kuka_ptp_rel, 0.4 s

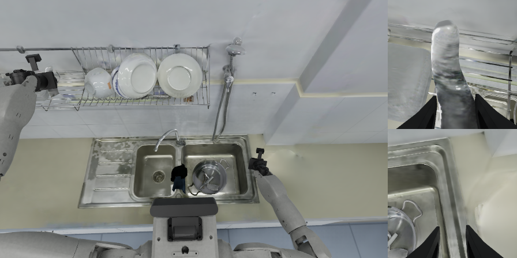R joints 7 -54 15 101 -74 -32 -33, 544 -438 178, 63 -11 -77, -17 -99 0, 27. L joints -23 122 24 -79 134 50 -21, 697 579 757, 65 13 -75, 20 -98 0, 40. Camera 44 -11 1518, 48 -3 -88, -2 -100 2

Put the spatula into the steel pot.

R: GRIP(28.0)
L: PTP_REL {A1 0.10, A2 0.29, A3 0.06, A4 0.56, A5 -0.09, A6 0.52, A7 0.50}
L: GRIP(0.0)
